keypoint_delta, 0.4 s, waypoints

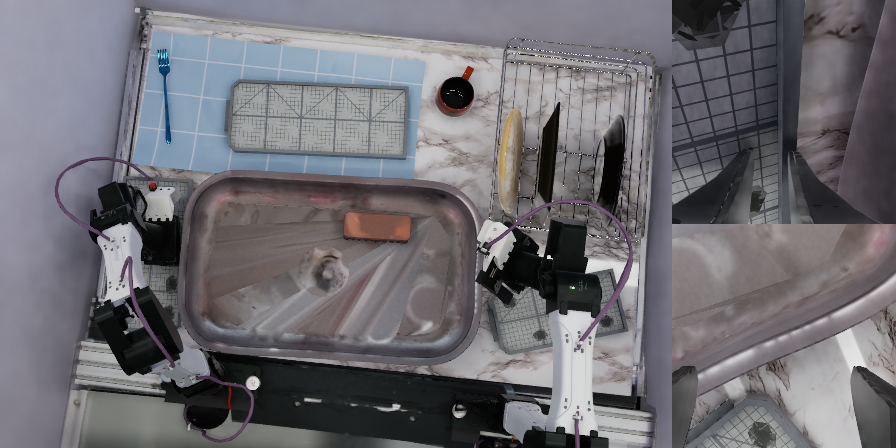R 282 1312 110, -62 72 31, 48 3 88, 69. L -336 1476 132, 32 95 2, 95 -32 -4, 17. Camera 1505, 0 99 14, 100 0 0

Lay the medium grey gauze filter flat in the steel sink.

R500500500498500496502500504 L506496501501499500510498499
